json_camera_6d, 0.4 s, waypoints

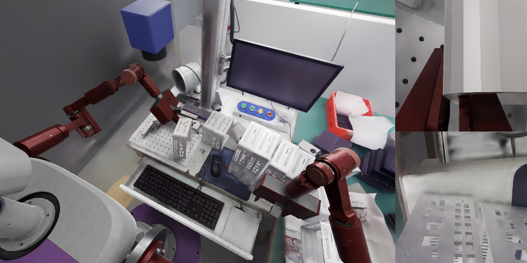R 260 265 625, -2 58 81, -87 -42 27, 92. L -79 -31 823, 53 71 46, -15 62 -77, 3. Camera 789, 0 -58 -81
{"right": {"position": [0.260, 0.265, 0.625], "rotation": [-0.498, 0.699, -0.513, -0.867, -0.418, 0.272], "gripper": 0.092}, "left": {"position": [-0.079, -0.031, 0.823], "rotation": [0.832, -0.340, -0.438, -0.151, 0.620, -0.770], "gripper": 0.003}}

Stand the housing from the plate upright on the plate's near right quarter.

{"right": {"position": [0.260, 0.265, 0.625], "rotation": [-0.498, 0.699, -0.513, -0.867, -0.418, 0.272], "gripper": 0.092}, "left": {"position": [-0.067, -0.023, 0.832], "rotation": [0.764, -0.121, -0.634, -0.376, 0.715, -0.589], "gripper": 0.000}}
